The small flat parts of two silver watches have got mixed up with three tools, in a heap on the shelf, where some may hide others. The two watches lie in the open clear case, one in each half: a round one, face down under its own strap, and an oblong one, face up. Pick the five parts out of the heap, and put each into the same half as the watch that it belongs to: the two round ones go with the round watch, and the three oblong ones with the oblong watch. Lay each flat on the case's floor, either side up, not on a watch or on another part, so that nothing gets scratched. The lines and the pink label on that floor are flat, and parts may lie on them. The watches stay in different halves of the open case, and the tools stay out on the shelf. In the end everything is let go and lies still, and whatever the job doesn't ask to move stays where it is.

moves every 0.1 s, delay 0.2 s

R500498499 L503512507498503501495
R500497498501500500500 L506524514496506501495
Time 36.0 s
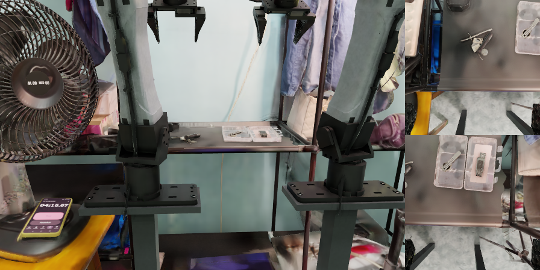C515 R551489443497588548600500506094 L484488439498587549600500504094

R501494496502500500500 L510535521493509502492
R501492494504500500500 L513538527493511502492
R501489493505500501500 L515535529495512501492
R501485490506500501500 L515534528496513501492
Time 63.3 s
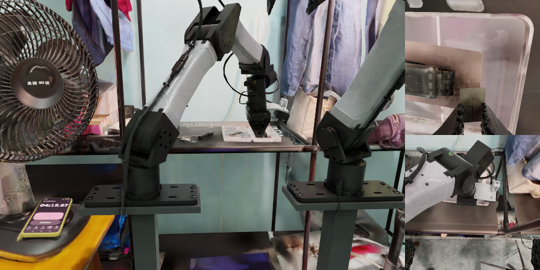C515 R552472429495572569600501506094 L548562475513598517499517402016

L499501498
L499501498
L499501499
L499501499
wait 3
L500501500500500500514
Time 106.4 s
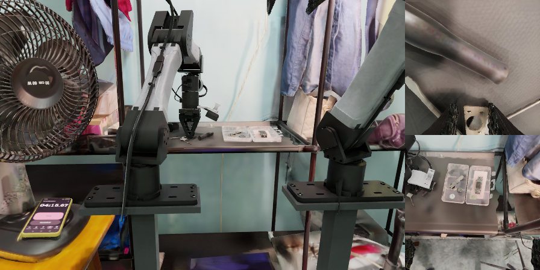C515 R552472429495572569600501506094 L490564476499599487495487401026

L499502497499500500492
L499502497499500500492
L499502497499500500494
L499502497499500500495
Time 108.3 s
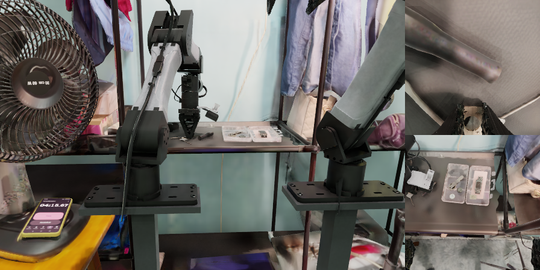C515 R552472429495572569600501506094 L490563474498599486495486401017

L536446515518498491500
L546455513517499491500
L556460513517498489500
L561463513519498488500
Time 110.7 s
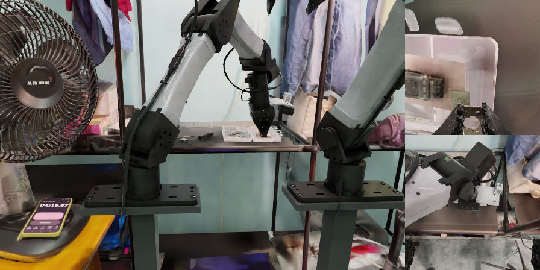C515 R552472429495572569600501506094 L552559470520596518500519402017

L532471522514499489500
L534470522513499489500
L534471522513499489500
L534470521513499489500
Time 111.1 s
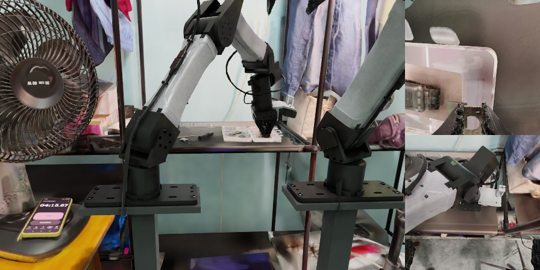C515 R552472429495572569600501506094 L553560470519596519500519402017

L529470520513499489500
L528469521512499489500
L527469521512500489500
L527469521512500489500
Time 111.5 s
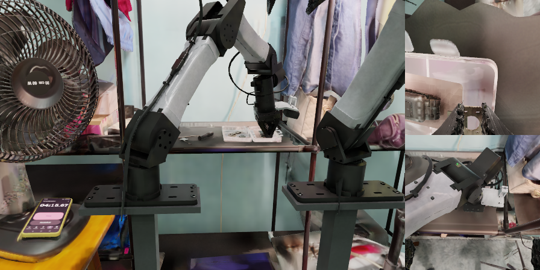C515 R552472429495572569600501506094 L556561470519596519500520402017

L527468520512500489500
L527468520512500489500
L525470518512500489500
L519476515510499491500
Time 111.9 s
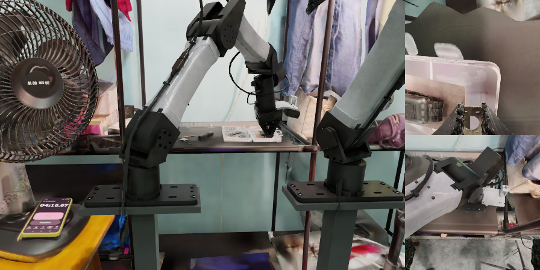C515 R552472429495572569600501506094 L556561471520596520500520402017

L512481512507499493500
L507483509505499495500
L504485506504500496500
L502486504503500497500
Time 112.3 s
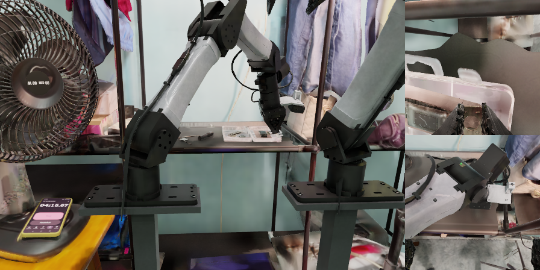C515 R552472429495572569600501506094 L562557474525593526502527404017

L501488503502500498500
L500491501
L499496500
hold
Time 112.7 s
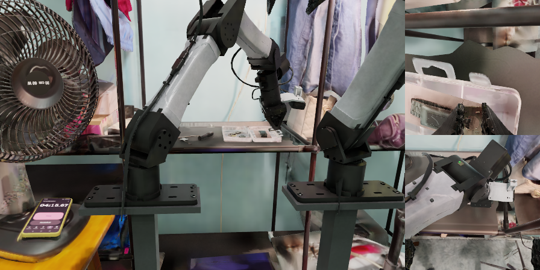C515 R552472429495572569600501506094 L563555475528592529503529404017

hold
hold
hold
L500502498
L499502498
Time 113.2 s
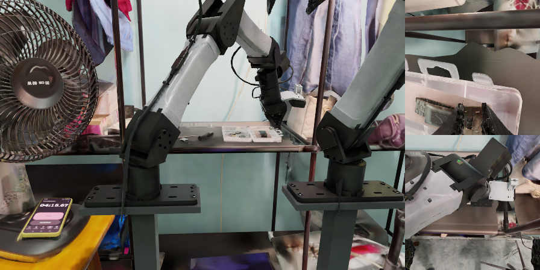C515 R552472429495572569600501506094 L563553476528591530503530405017

L499503498
L499507496
L499511494498501502500
L498516494497500503500
L497520494497500503500
L497520494497500503500
L496523494496500504500
L496526493496500504500
L496526493496500504500
L495528493495500505500
L495531493495500505500
L495532492495500505500
L495534492495500505500
L494535492494500506500
L494537492494500506500
L495536492494500506500
L495536492494500506500
L495535492494500506500
L495534492495500506500
L495533492495500505500
L495529493495500505500
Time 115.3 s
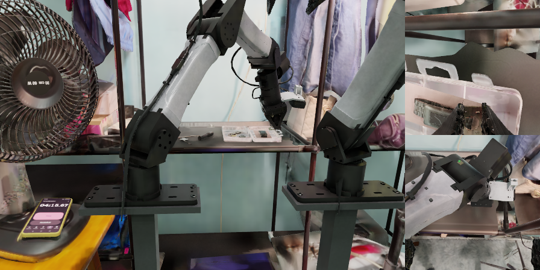C515 R552472429495572569600501506094 L563554476528591530503530405017

L495521494497500504500
L497510497
L498502499
hold
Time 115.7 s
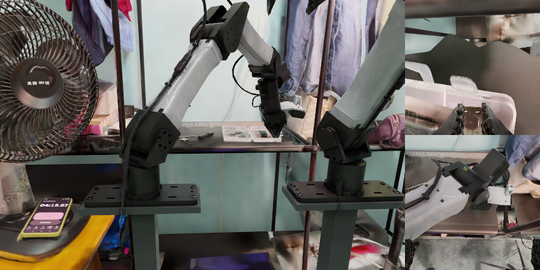C515 R552472429495572569600501506094 L562562474525594525502526403017

hold
hold
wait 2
L499500500500500500514
L499500500500500500508
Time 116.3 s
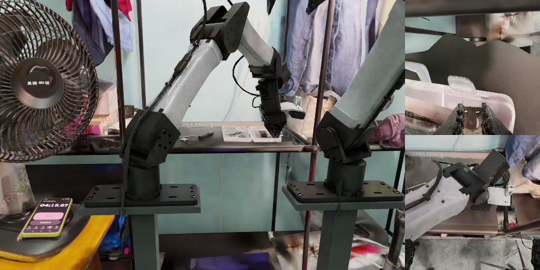C515 R552472429495572569600501506094 L562562474524594525502526403017

L501484501502500498500
L502470500503500495500
L496450503502503498500
L490431505500506501500
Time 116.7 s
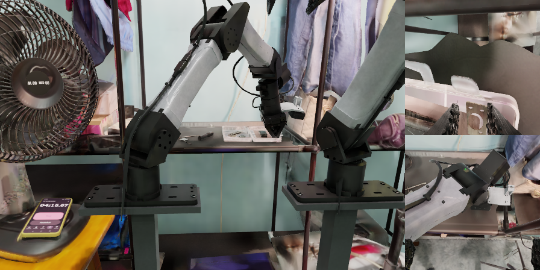C515 R552472429495572569600501506094 L562562474524593527502527404025

L478431507500508502500
L466445504500509502500
L448473495496508506500
L458483493495507504500
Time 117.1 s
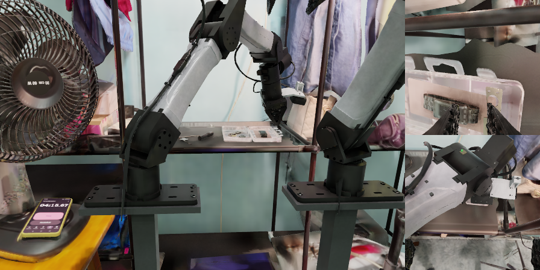C515 R552472429495572569600501506094 L563550476524593528499529404025

L463481493497508503500
L466477494498509501500
L460474494499510501500
L469472497500508499500
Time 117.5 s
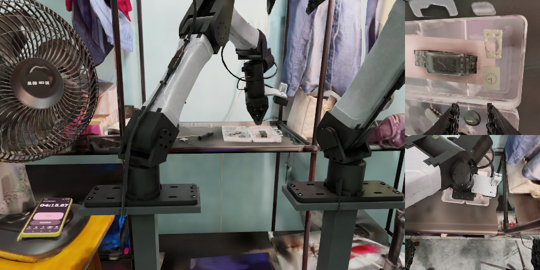C515 R552472429495572569600501506094 L547551476516596522492523403025

L466473498500508500500
L465476496499509501500
L459478493498510502500
L467478494498508501500
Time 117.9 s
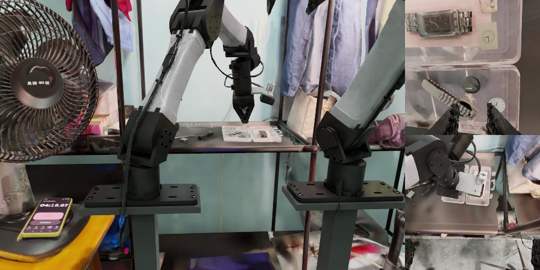C515 R552472429495572569600501506094 L536549477514597520486522403025

L466478495499508501500
L465479494499509501500
L459481492498510502500
L467480494499508501500
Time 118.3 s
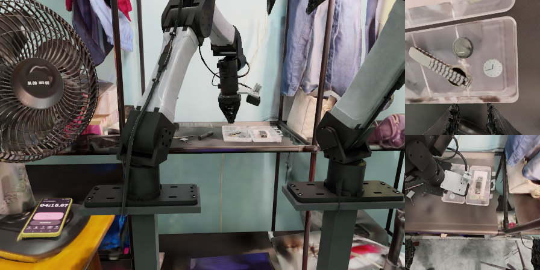C515 R552472429495572569600501506094 L525549477510598517481518404025

L466483495499508501500
L465487493499509502500
L459491492498510503500
L467488495499507502500
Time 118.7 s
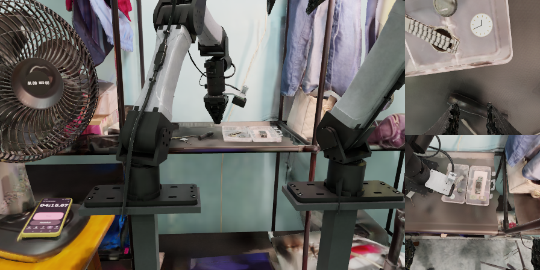C515 R552472429495572569600501506094 L513551476507599513474515405025

L467488497500508503500
L469489497500508503500
L467491496500508504500
L471489498501506503500
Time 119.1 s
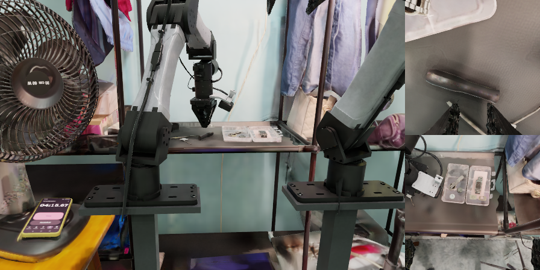C515 R552472429495572569600501506094 L503554476504599509469510406025

L475488499502505502500
L480486500503505501500
L482486502503504501500
L483483504504504500500
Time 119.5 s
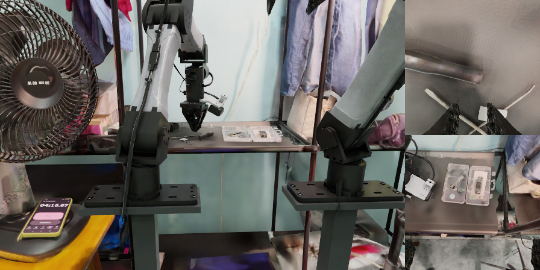C515 R552472429495572569600501506094 L495557474501600505464506407025

L485483505505503500500
L488483504505503500500
L489483504505502500500
L489482505505502500500
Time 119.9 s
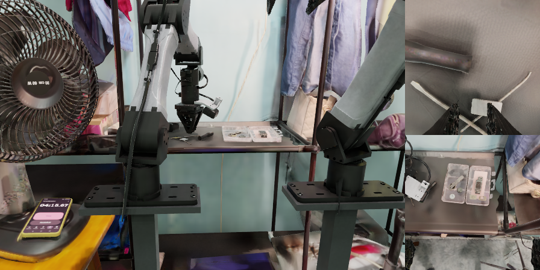C515 R552472429495572569600501506094 L491558474501600505462504407025

L490481506505501500500
L490481505505501499500
L491481504505501499500
L492481504505501499500
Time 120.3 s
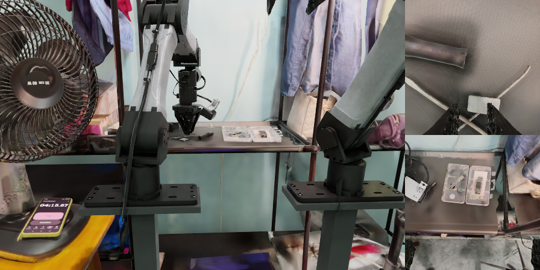C515 R552472429495572569600501506094 L489559473500600504462504408025

L494480504505501499500
L495479505505501499500
L496479505505501499500
L496480504504501499500
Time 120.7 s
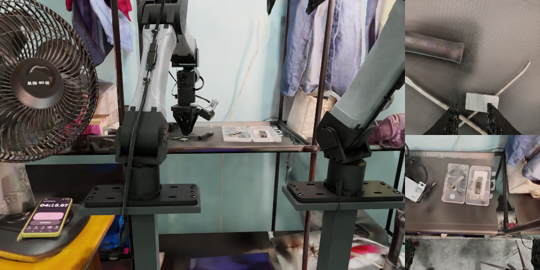C515 R552472429495572569600501506094 L488559473500600505462504408025

L496482504504501499500
L498488502
L500495501
hold
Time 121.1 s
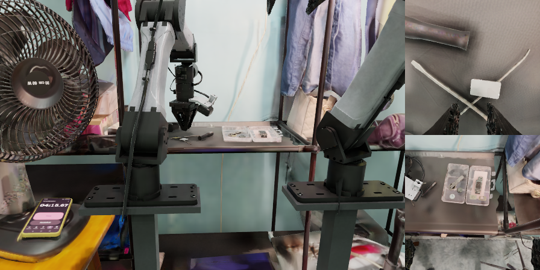C515 R552472429495572569600501506094 L487555475501600509461508408025

hold
hold
hold
L501501498
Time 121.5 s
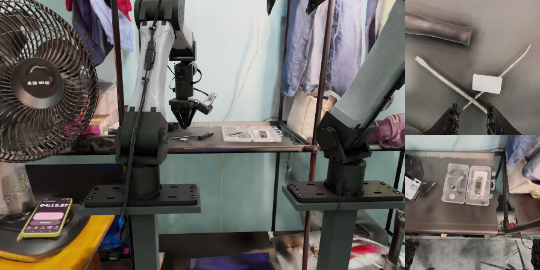C515 R552472429495572569600501506094 L487554475501599510460509409025

L501502497
L501502498
L501502498
L501502499
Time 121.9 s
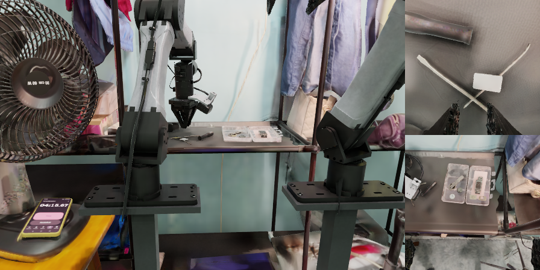C515 R552472429495572569600501506094 L487554475501600510460509409025

L501502499
L501502500
L498507499498500500511
L495512498496501500511
L495517497495501501505
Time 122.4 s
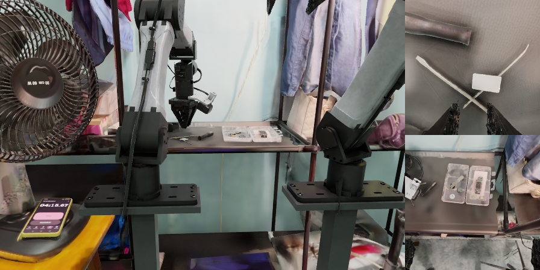C515 R552472429495572569600501506094 L487554475501600509460509409027

L495522496494500501500
L496521495494500501500
L497520495494500501500
L497519495495500501500
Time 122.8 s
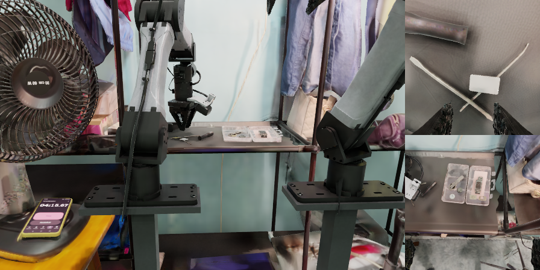C515 R552472429495572569600501506094 L486556474501600507460507409035

L497517496495500501500
L497518495495500501500
L497518495495500501500
L497518495495500501500
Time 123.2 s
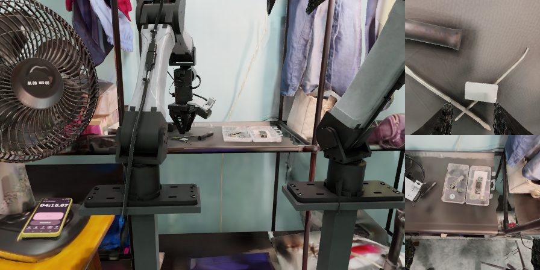C515 R552472429495572569600501506094 L486558474500600505460505408035

L497517495495500501500
L497517495495500501500
L497516495496500501500
L497514496496500501500
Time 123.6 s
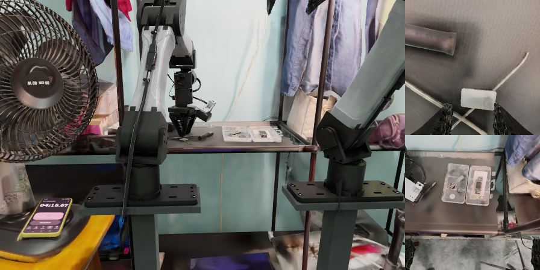C515 R552472429495572569600501506094 L486560473500600502460502408035

L497512496497500501500
L497512496497500501500
L497512496497500501500
L497512496497500501500
L497511497497500501500
L497507497
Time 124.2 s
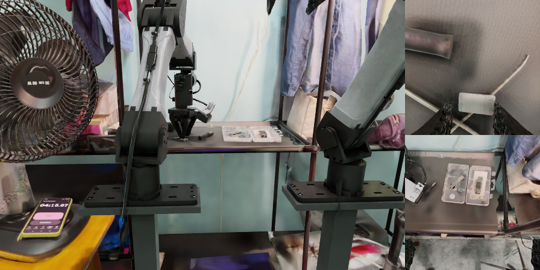C515 R552472429495572569600501506094 L486562473500600501460501408035

L498503498
L498502499
L498502499
L499501499
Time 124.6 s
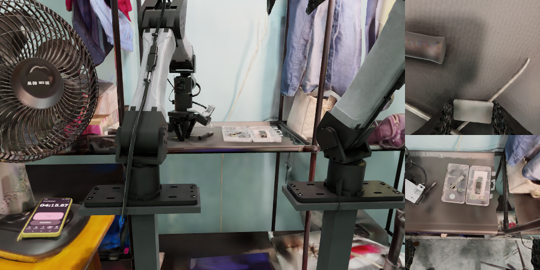C515 R552472429495572569600501506094 L486564472500600499460499408035

L499501499
L498501499
L499501499
L499501499
L499501499
L499501499
L499501499
L499501499
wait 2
L499501499500500500495
L499501499500500500495
L499501498499500500492
L499501498499500501492
L500486501503500500492
L501471504507500499492
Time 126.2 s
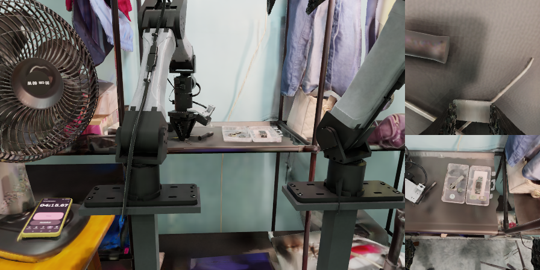C515 R552472429495572569600501506094 L486564473500600500460500408028

L506450510511498496495
L512430516514496493495
L527431519515495491506
L541439521515494489500
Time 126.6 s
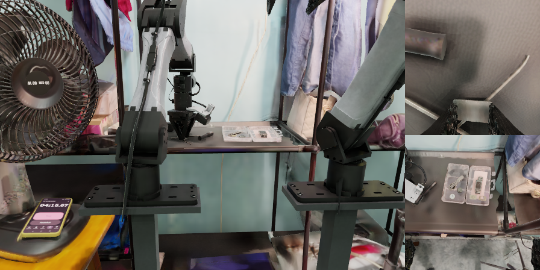C515 R552472429495572569600501506094 L485563472500600500460500408027

L552455515512493488500
L560467512510493487500
L563470513511493486500
L561471517512492485500
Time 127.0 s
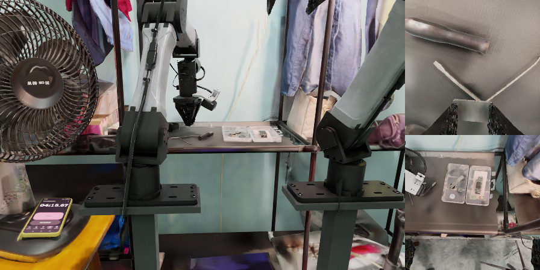C515 R552472429495572569600501506094 L490552477503599510465510407027

L547471520513493487500
L548472523514493486500
L552472524514493485500
L560473525514493484500
